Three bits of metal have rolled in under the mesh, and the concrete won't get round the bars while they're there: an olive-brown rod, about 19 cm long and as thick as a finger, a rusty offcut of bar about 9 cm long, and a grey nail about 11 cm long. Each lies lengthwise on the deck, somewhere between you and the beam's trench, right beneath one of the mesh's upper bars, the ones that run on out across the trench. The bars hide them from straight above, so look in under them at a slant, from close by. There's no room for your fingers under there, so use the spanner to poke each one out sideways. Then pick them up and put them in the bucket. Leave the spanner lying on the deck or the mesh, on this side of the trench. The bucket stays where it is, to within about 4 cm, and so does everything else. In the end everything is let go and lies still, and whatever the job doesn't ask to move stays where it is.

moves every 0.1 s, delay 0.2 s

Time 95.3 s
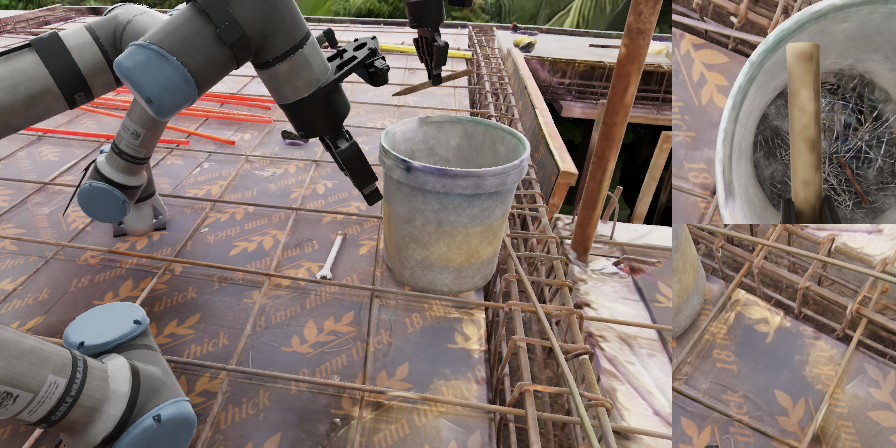C531 R506575403545588516531501405088 L549572525523597498524492403015

hold
hold
hold
hold
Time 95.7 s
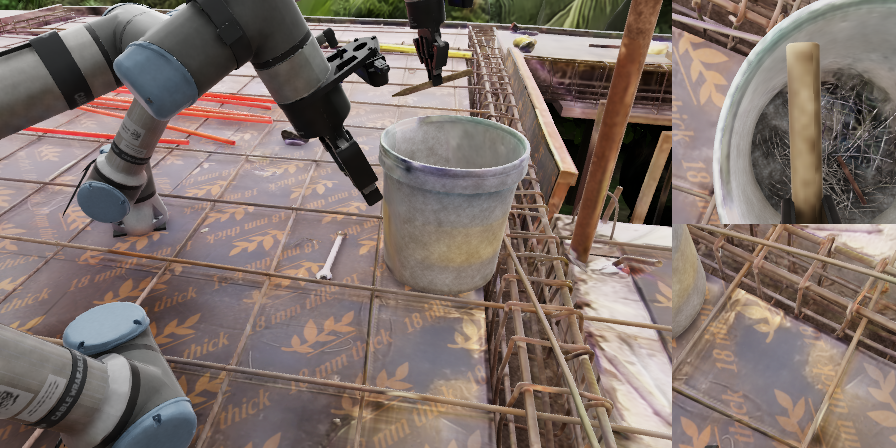C531 R506575403545588516531501405088 L549573525523597498524492403015

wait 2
L512547492501497505490
L528653471503491516490
L528650471503491516490
L522629474503493514490
L511690462506490519490
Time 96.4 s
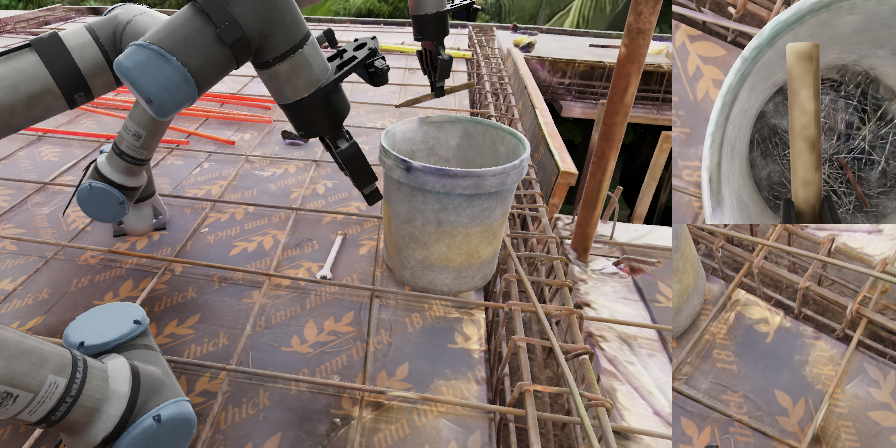C531 R506575403545588516531501405088 L554596521515599500529496404015

L505651469505492515490
L501621475504494512490
L493625475505494512490
L493589482504496509490
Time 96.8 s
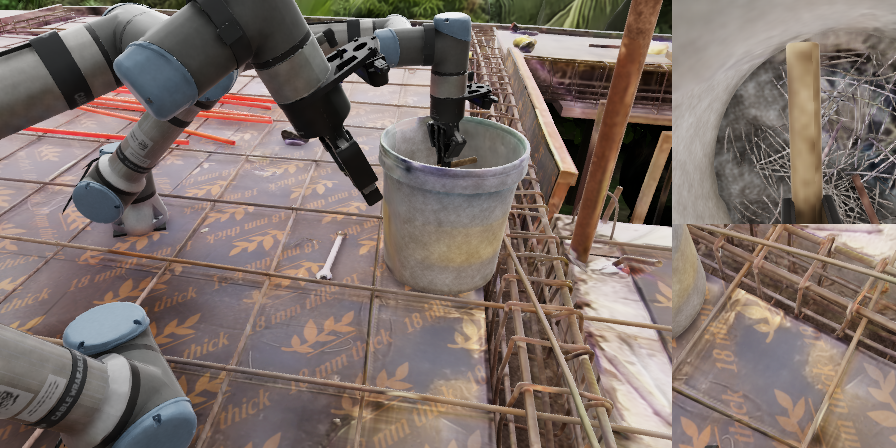C531 R506575403545588516531501405088 L557628514503600504535503406015

L494565487503497506490
L496539492502498504490
L497520496
L498510498
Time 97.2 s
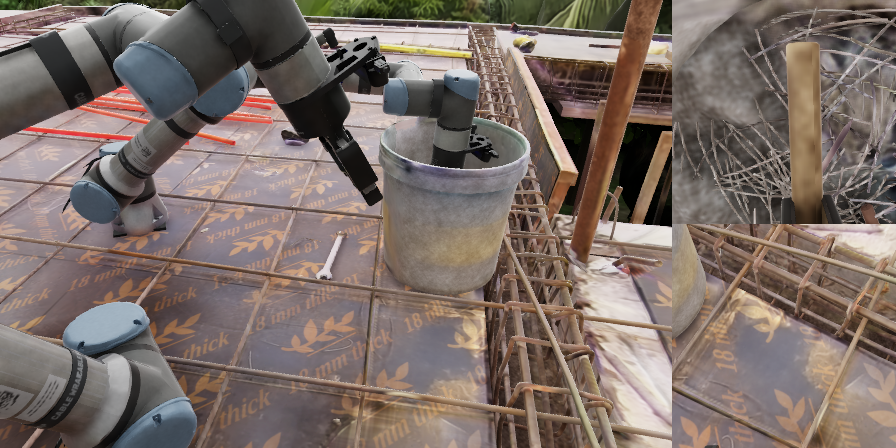C531 R506575403545588516531501405088 L555648510496600507538508408015

L499505499
L500502499
L500500500
hold
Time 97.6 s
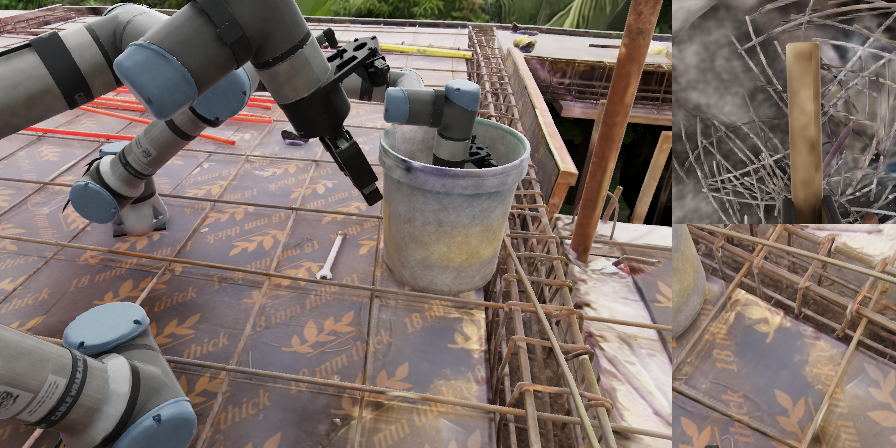C531 R506575403545588516531501405088 L555651510495600507538509408015

hold
hold
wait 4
L500498500500500499540
L500498500500500499540
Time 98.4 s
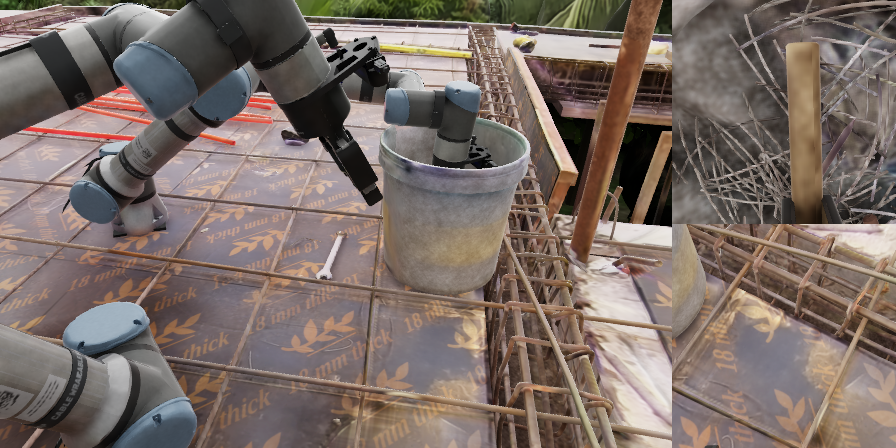C531 R506575403545588516531501405088 L555651510495600507538509408015

L500496500500500499540
L500494500500500500540
L500496500500500500540
L500497500500500501540
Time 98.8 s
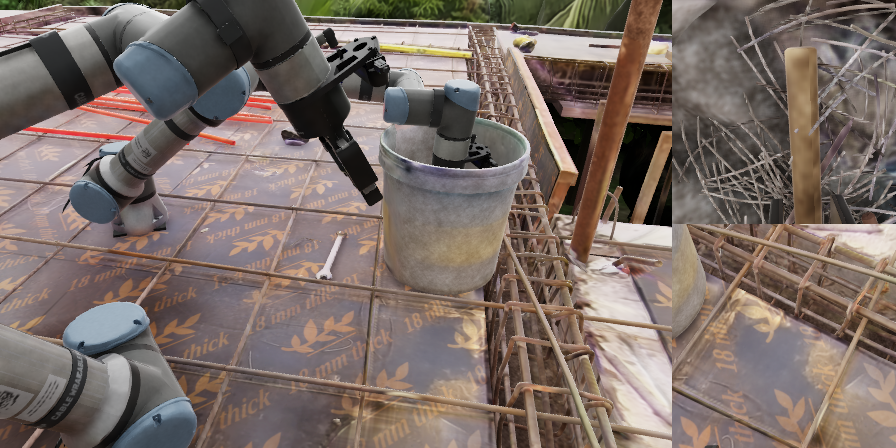C531 R506575403545588516531501405088 L555650510496600507538508408041

L500498500500500500533
L500499500500500500532
L500501500500500500521
L500501500500500500507
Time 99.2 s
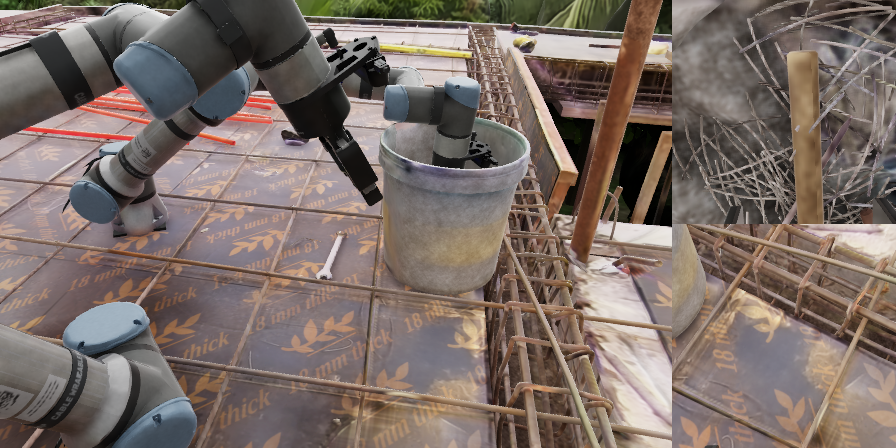C531 R506575403545588516531501405088 L555649510495600507538509408080

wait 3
L498492500
L495469498
L487435496
L477397493
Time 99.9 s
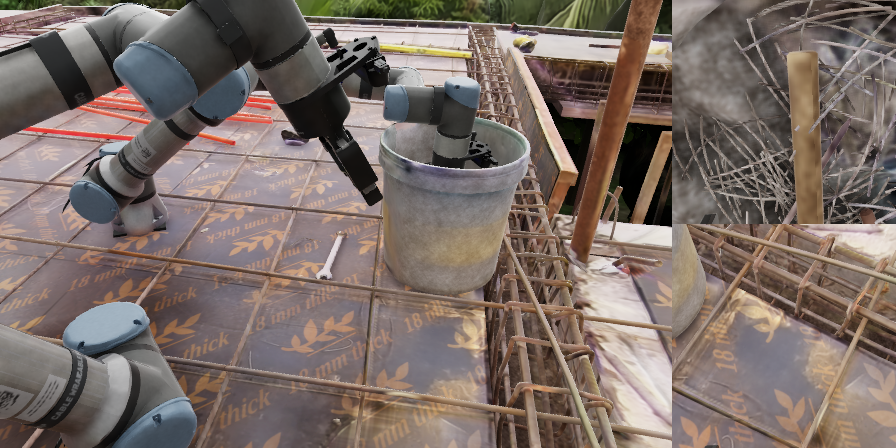C531 R506575403545588516531501405088 L555648510495600507538509408087

L464367491
L468389492
L458380493
L451382494
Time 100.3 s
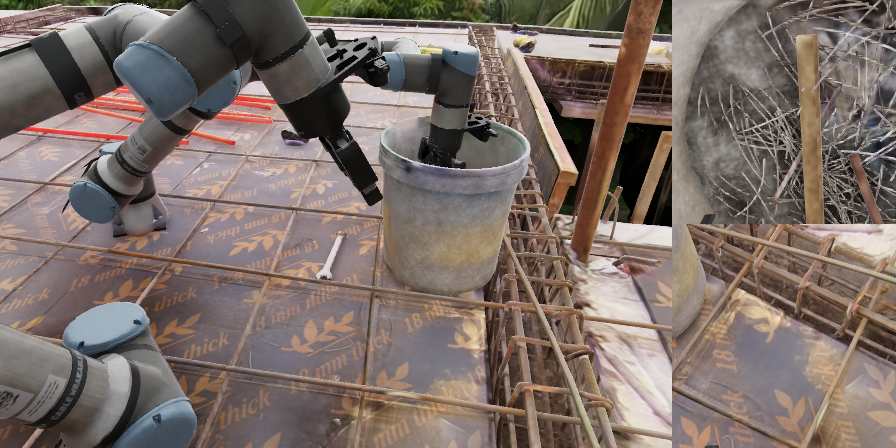C531 R506575403545588516531501405088 L550624508495600507538509408087

L459408495
L457413496
L464432497
L474452498
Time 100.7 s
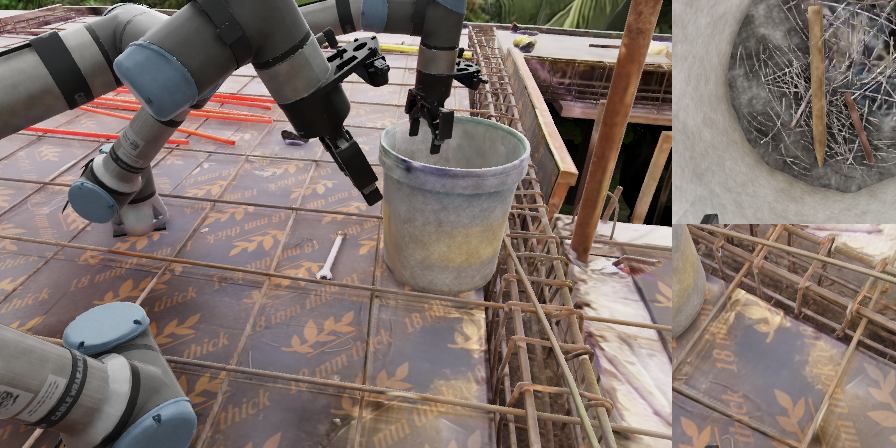C531 R506575403545588516531501405088 L540599507495600507538509408087

L483469498
L491483498
L495491498
L497495499
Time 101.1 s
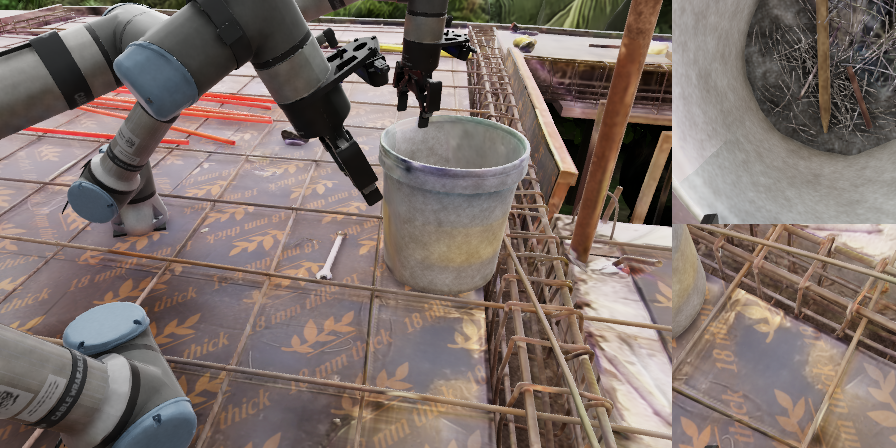C531 R506575403545588516531501405088 L534588507495600507538509408087

L498497499
hold
hold
hold
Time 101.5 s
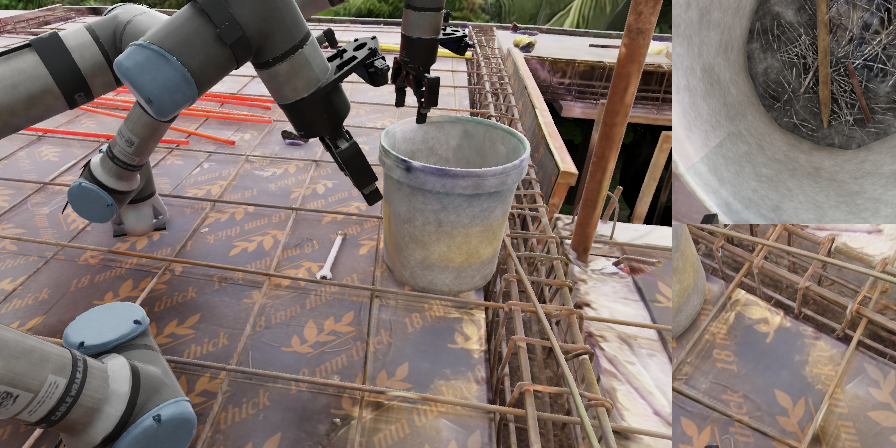C531 R506575403545588516531501405088 L533586507495600507538509408087

L501502500
L501502500
L501502500
L501502500
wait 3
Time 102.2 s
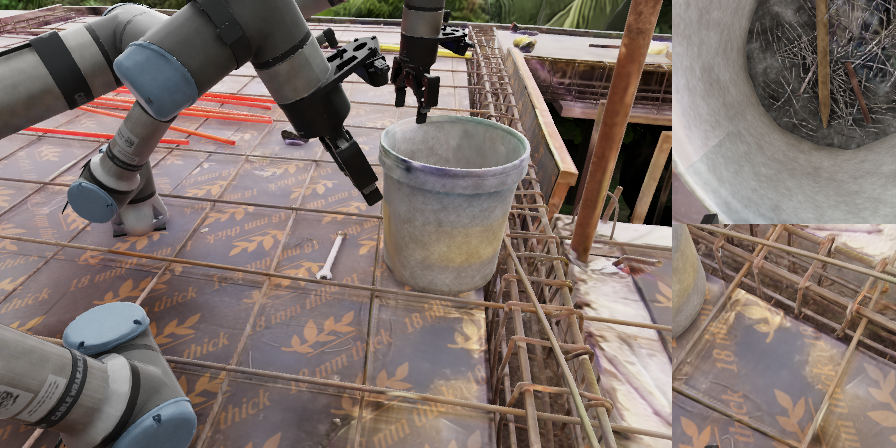C531 R506575403545588516531501405088 L533587507496600507538508408087

hold
hold
hold
hold
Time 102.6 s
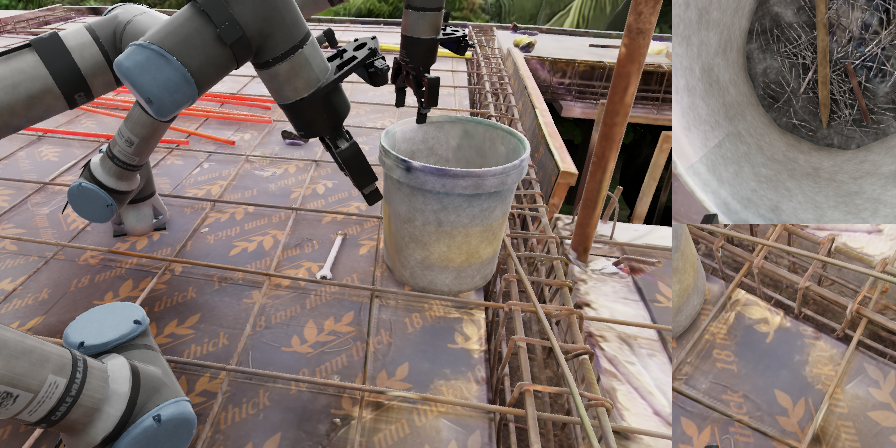C531 R506575403545588516531501405088 L533587507496600507538508408087

hold
hold
hold
hold
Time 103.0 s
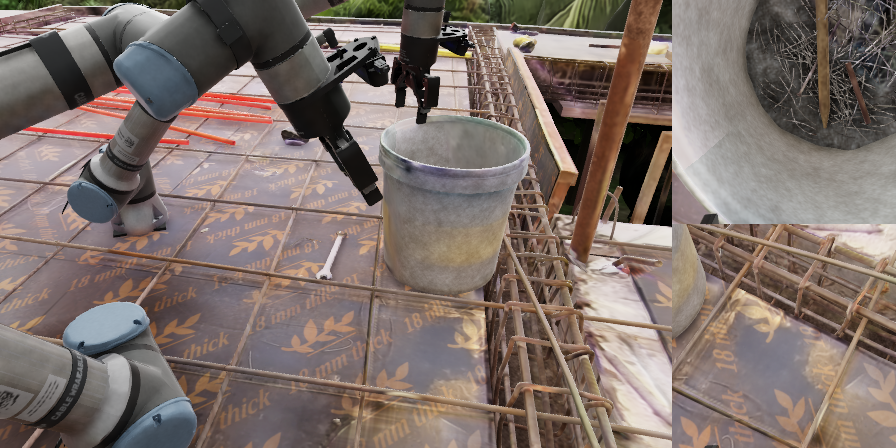C531 R506575403545588516531501405088 L533587507496600507538508408087

hold
hold
hold
hold
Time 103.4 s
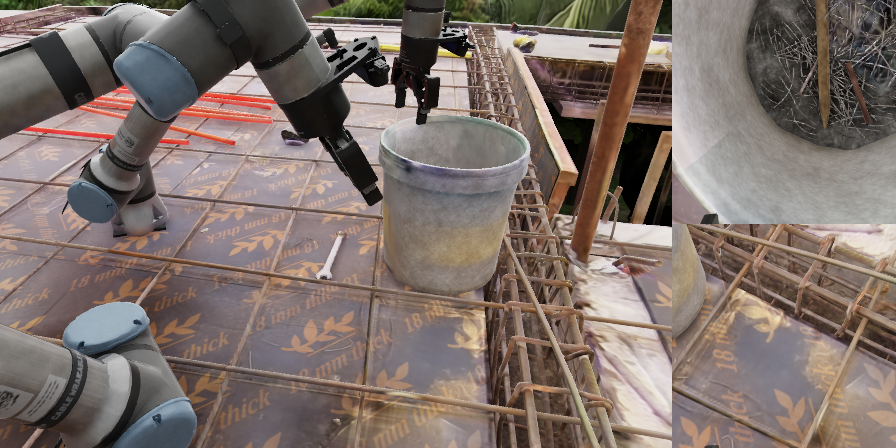C531 R506575403545588516531501405088 L533587507495600507538509408087

done
